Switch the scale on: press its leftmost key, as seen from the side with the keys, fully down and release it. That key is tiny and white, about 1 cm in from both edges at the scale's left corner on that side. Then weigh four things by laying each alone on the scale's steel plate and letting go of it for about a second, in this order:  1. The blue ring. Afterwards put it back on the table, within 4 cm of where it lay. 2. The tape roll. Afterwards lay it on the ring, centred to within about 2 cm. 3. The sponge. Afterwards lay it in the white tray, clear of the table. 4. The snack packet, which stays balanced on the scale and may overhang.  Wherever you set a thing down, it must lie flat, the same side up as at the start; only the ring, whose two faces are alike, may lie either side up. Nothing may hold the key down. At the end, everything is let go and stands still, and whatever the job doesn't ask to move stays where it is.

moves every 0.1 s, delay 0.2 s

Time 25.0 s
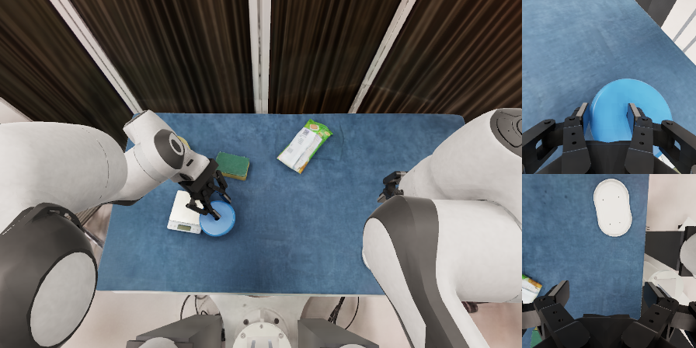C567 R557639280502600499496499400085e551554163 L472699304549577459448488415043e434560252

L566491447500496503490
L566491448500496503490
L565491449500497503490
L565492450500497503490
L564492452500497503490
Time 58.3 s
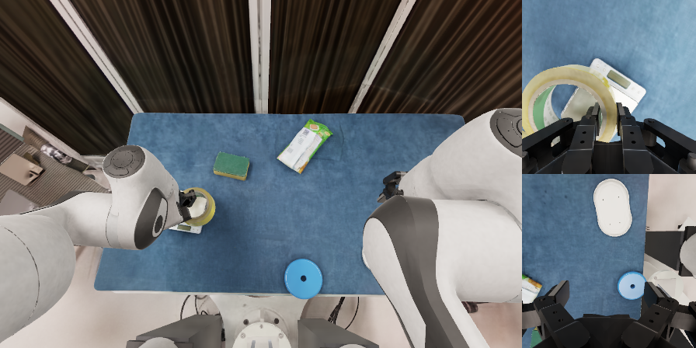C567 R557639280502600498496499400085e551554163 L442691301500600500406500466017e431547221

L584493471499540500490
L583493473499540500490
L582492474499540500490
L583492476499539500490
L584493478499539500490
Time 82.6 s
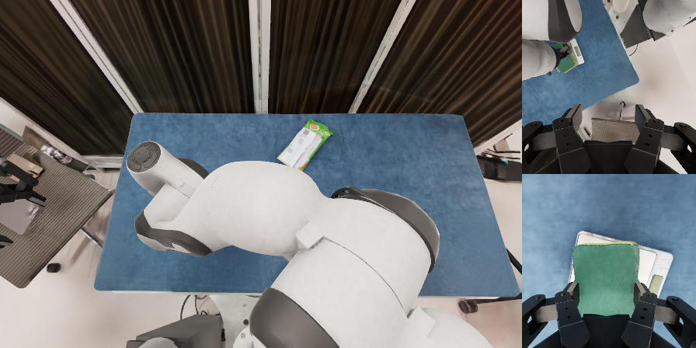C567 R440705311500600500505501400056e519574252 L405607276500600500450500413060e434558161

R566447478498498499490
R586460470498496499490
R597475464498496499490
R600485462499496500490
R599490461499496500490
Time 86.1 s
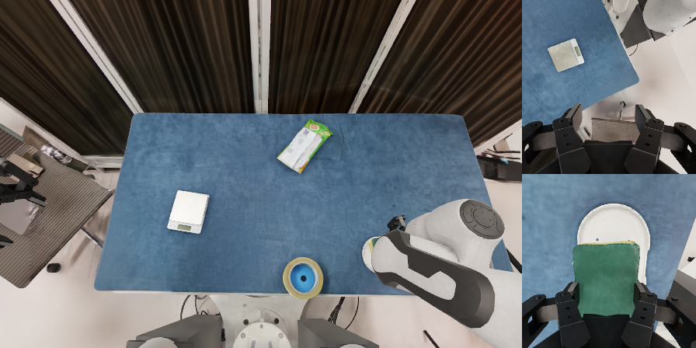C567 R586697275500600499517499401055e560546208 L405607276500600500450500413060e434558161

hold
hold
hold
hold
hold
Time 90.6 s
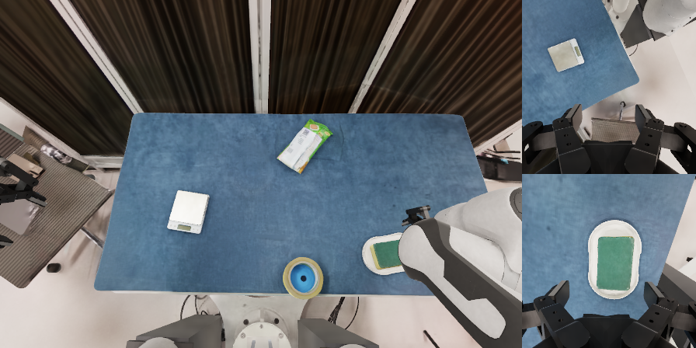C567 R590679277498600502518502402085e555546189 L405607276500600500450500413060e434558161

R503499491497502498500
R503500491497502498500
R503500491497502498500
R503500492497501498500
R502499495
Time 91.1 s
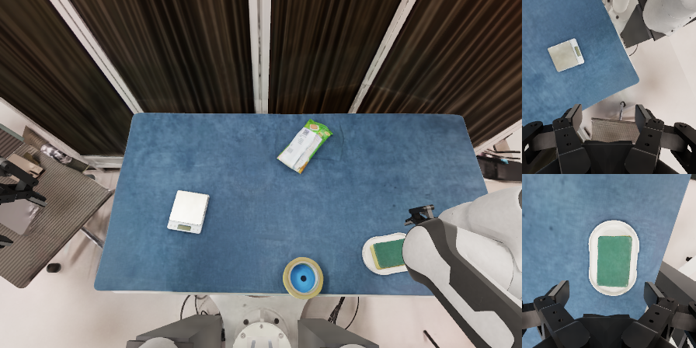C567 R590677276499600501517502401085e554546185 L405607276500600500450500413060e434558161

R501499497
hold
hold
hold
hold
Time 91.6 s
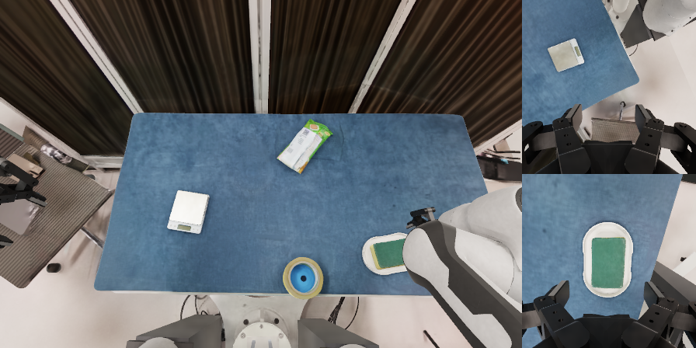C567 R591677274500600500517500401085e553546185 L405607276500600500450500413060e434558161

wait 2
R497493505
R495486509
R484489527500495500500
R473493545501490501500
R460504565500486501500
R452514578499484502500
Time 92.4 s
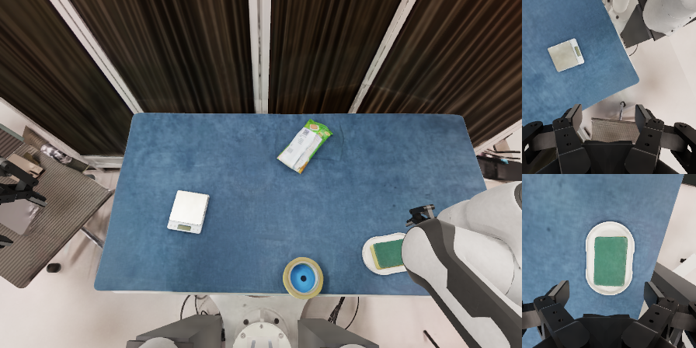C567 R589674277502600500519500402085e553546186 L405607276500600500450500413060e434558161

R450523587498483502500
R450529592498483502500
R452533594498483502500
R453534595498483502500
R453534595499482502500
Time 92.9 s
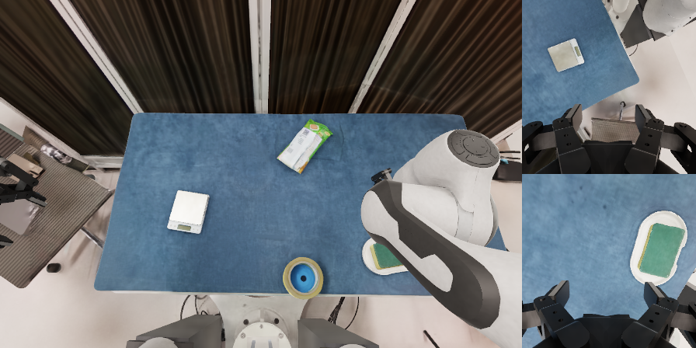C567 R572675300502600501539500408085e555546203 L405607276500600500450500413060e434558161

R453533596499481503500
R452533596499481503500
R451533596499481503500
R451533594498481502500
R451533593498481502500
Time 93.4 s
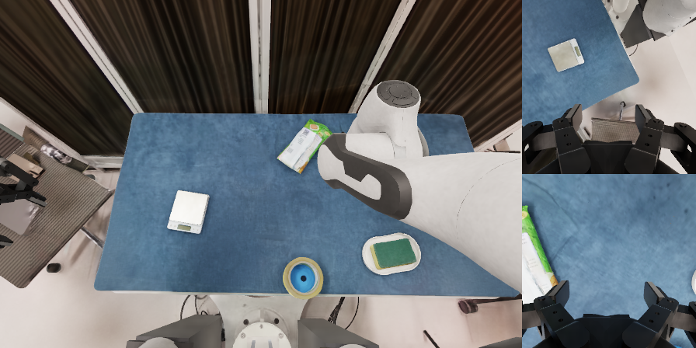C567 R554682330502600502558500418085e554552232 L405607276500600500450500413060e434558161

R457531584498483501500
R464529576498485501500
R478524554498489500500
R489519536498492500500
R497515521499495500500
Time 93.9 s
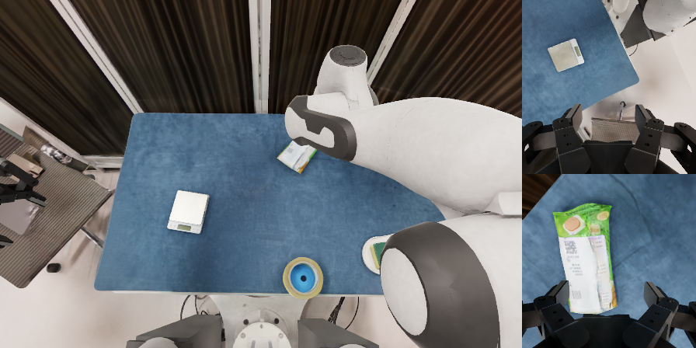C567 R538688357500600501572501430085e551565253 L405607276500600500450500413060e434558161

R500511513499496500500
R500509509499497500500
R500508508499497500500
R500508507
R500507505
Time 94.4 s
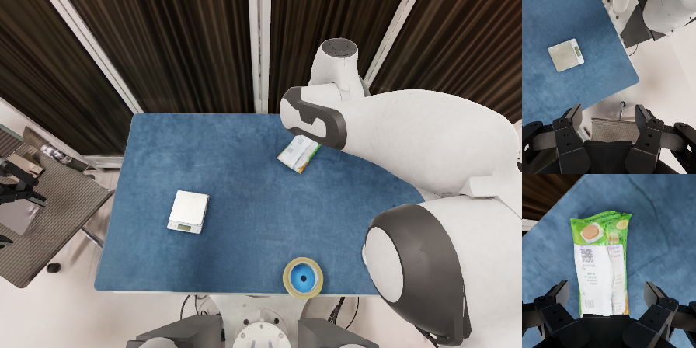C567 R536690362500600500574500433085e550571259 L405607276500600500450500413060e434558161

R501505503
R501502501
hold
R499498499
R498497499
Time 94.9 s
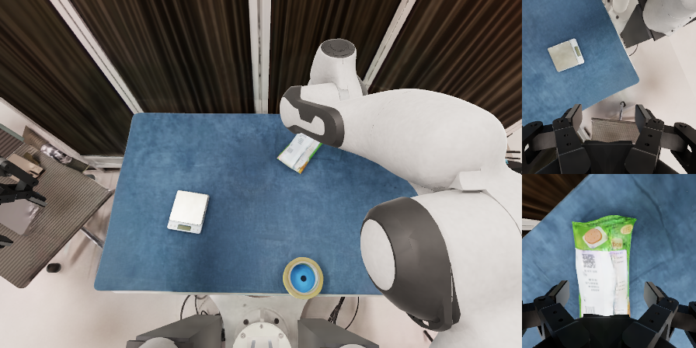C567 R537693364500600500576500434085e550573261 L405607276500600500450500413060e434558161

R498498498
R499498498
R500498498
R500498498
R500498498
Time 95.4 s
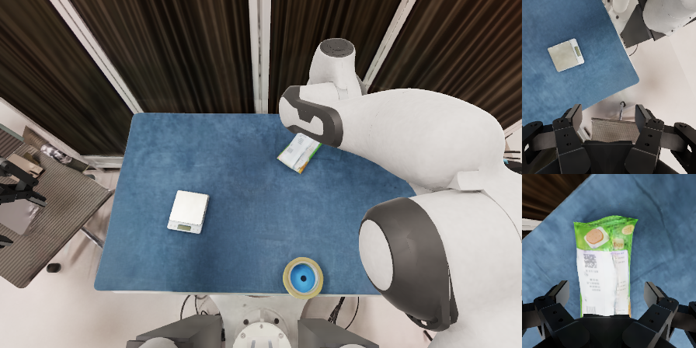C567 R536693365500600500576500435085e549573261 L405607276500600500450500413060e434558161

R500498498
R500498498
R498506497
R495515496
R493527495
R490537496
R492540500
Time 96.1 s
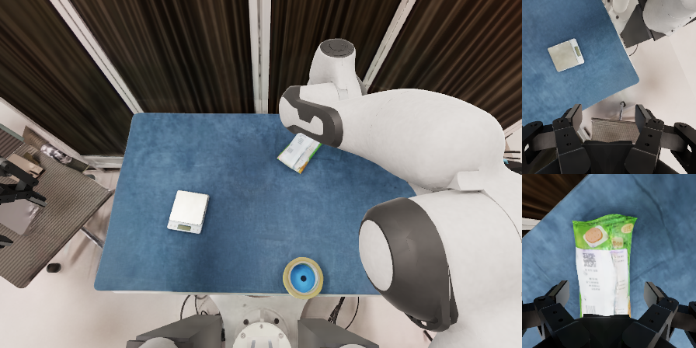C567 R536694364500600499576499435085e549573261 L405607276500600500450500413060e434558161

R494539502
R497534504
R498530506503501500500
R499521507503502500500
R499515507503501500500
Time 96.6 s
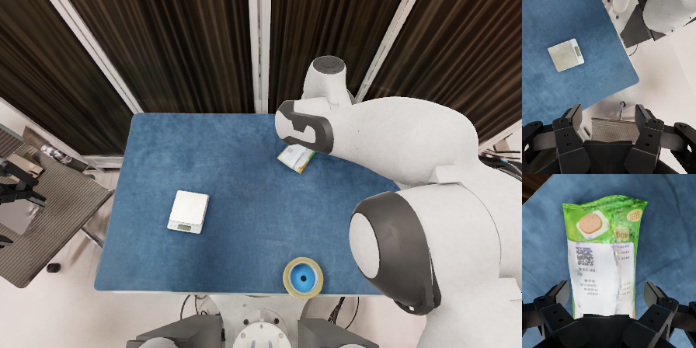C567 R534705361500600498576499435085e548577264 L405607276500600500450500413060e434558161

R499509507503501500488
R498507507502501499488
R498506507502501499491
R499507505
R499508505
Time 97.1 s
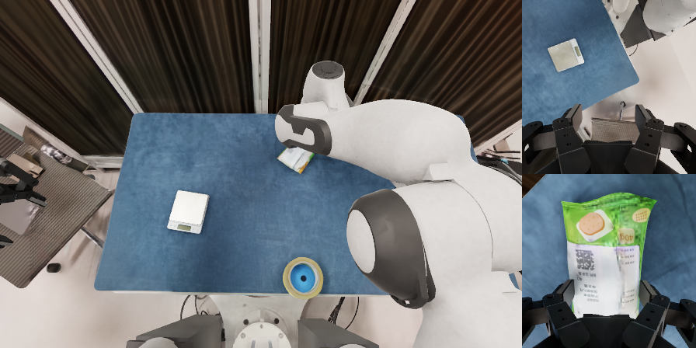C567 R534707362500600498576499435073e548579265 L405607276500600500450500413060e434558161

R500507505
R500507504
R500507503
R500506502
R501505501
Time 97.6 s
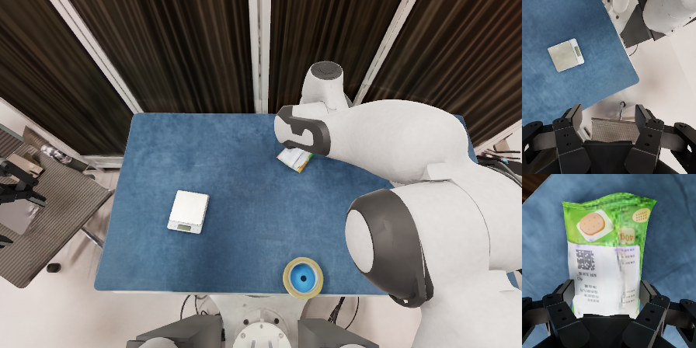C567 R534707363500600500576500434074e548579266 L405607276500600500450500413060e434558161

R500504500500503500500
R499503498500506500500
R497503495500512500500
R496503492500517500500
R494504487500524501500
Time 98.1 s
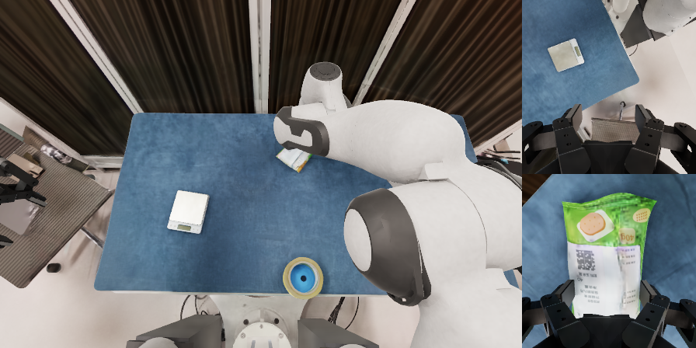C567 R533708363501600500572500431074e547579266 L405607276500600500450500413060e434558161

R492504483499530501500
R491503478498534502500
R491502474498536502500
R491501470498536502500
R491501468497536502500
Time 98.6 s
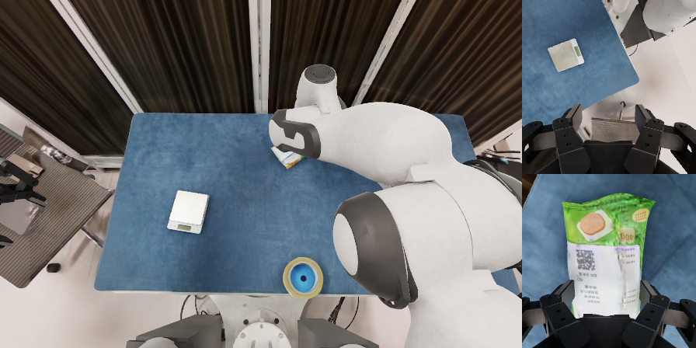C567 R531708363502600502544502410074e544579265 L405607276500600500450500413060e434558161

R491502467497533502500
R492502468497530502500
R494502471497523502500
R495502473497518502500
R497501476497512502500
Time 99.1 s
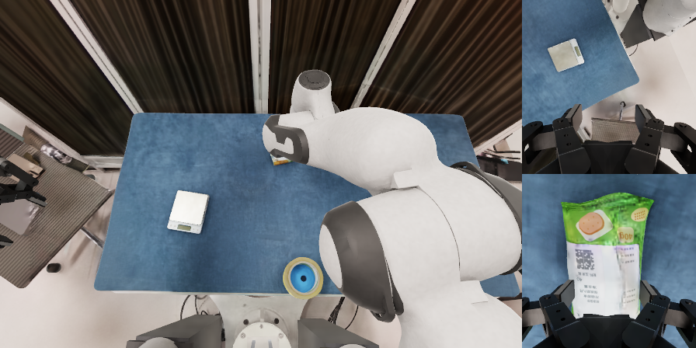C567 R528708359502600503507503400074e540577263 L405607276500600500450500413060e434558161

R498501477497507502500
R498501479497504502512
R498501480497503503512
R499501480497502503509
R499498484497502502500
